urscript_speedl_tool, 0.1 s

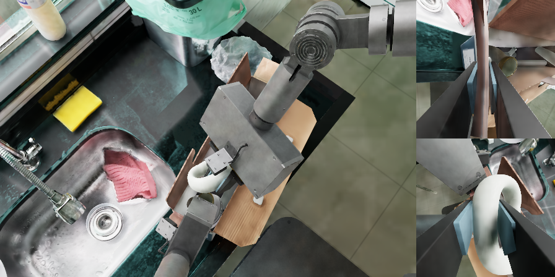R 20 626 147, -36 86 -35, -56 10 82, 25. L -28 732 84, 12 88 46, 43 -46 77, 11. Camera 940, 0 94 33, 100 0 0

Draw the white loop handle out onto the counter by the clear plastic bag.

speedl(in_tool([0.025, -0.004, -0.054, 0.00, 0.00, 0.00]), a=5) # right
rq_move(255) # right
speedl(in_tool([0.000, 0.000, 0.000, 0.00, 0.00, 0.00]), a=5) # left
rq_move(226) # left
